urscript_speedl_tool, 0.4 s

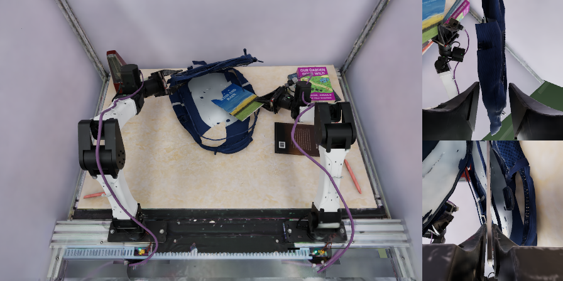R 173 895 683, -76 30 58, 22 95 -21, 7. L -140 721 661, 75 27 60, -26 -71 65, 40. Camera 956, -3 88 48, 100 3 0

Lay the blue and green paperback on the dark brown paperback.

speedl(in_tool([-0.011, -0.009, -0.134, 0.10, 0.11, 0.02]), a=5) # right
rq_move(255) # right
speedl(in_tool([0.003, -0.001, -0.002, 0.00, 0.01, 0.00]), a=5) # left
rq_move(213) # left
